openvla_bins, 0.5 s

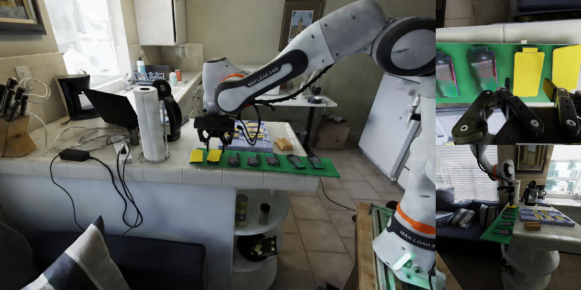R -8 18 862, -1 83 56, -99 -10 12, 58. Camera 460, 1 -89 -45

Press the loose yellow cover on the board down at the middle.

127 133 130 116 128 129 0
